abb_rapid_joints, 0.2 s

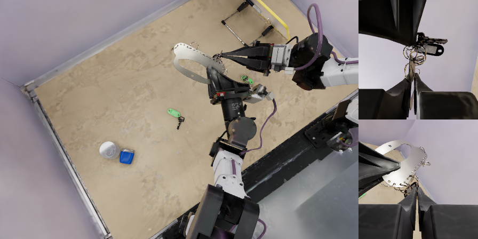R joints 28 85 37 62 -31 -26, 351 -33 264, 50 85 19, 67 -51 54, 2. L joints -56 96 38 68 -31 105, 339 23 256, 91 -40 13, 19 9 -98, 5. Camera 159 252 809, 20 -14 -97, -55 -83 0
T_ROB_R: MoveAbsJ [28.3,84.9,36.8,62.1,-30.9,-26.4], vmax, fine, tool0;
T_ROB_R: g_MoveTo 1.8;
T_ROB_L: MoveAbsJ [-55.5,95.5,37.8,67.9,-31.3,105.5], vmax, fine, tool0;
T_ROB_L: g_MoveTo 4.5;

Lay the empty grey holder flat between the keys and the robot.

T_ROB_R: MoveAbsJ [29.6,83.3,38.4,60.5,-28.5,-32.4], vmax, fine, tool0;
T_ROB_R: g_MoveTo 0.0;
T_ROB_L: MoveAbsJ [-53.8,98.3,37.5,77.9,-21.9,107.2], vmax, fine, tool0;
T_ROB_L: g_MoveTo 0.0;
